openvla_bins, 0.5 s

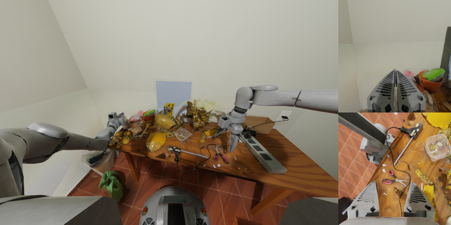R 354 201 621, -9 87 48, -26 -48 83, 119. L -443 16 902, -10 -42 90, 99 -7 8, 5. Base. Camera 623, -1 -87 -50

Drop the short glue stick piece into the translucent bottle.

128 128 128 128 128 128 253 129 133 130 127 127 128 64 128 128 128
